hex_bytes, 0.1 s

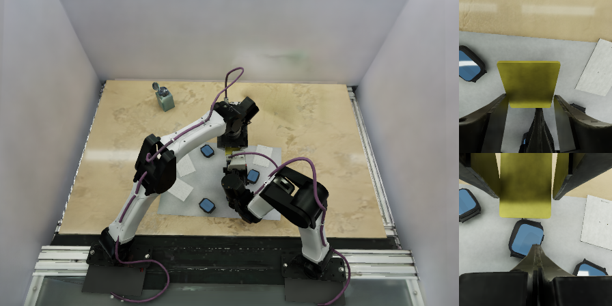R 41 931 487, -2 25 97, 100 -6 3, 0. L 27 886 545, 3 92 38, 100 -4 0, 53. Camera 966, 2 86 50, 100 -2 0

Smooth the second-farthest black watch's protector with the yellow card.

7FB8057FF800800800FFF8027FF7FC7F08037FEDB1
